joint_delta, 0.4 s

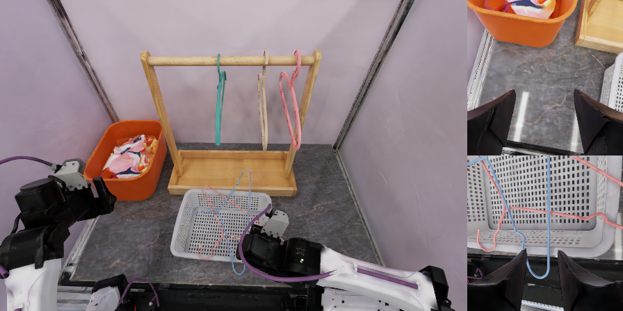R joints 73 57 53 -57 35 78, 129 -98 177, 66 23 -71, -8 -92 -38, 36. L joints 18 41 66 -55 8 0, 210 349 298, 85 13 -51, 19 -98 7, 68. Camera -116 -66 849, 68 4 -73, 4 -100 -2

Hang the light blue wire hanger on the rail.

R500503499486524500499 L500500500500500500501
